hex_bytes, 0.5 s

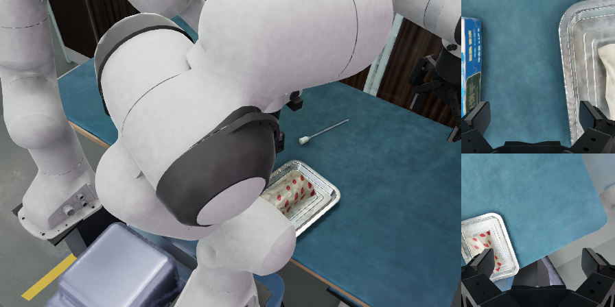R 365 510 530, 0 100 0, 43 0 -90, 85. L 85 805 742, -1 100 0, 55 0 -84, 85. Camera 909, 0 75 66, 100 0 0

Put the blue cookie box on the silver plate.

80080080080080080000F7FB4DC8127FF80B8FE004
